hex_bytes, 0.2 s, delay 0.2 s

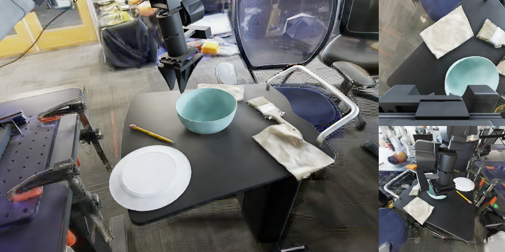R -63 327 590, 15 99 6, 74 -7 -66, 40. Camera 422, -5 62 78, 100 7 0

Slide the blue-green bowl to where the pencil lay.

8027F287280A8007FA775
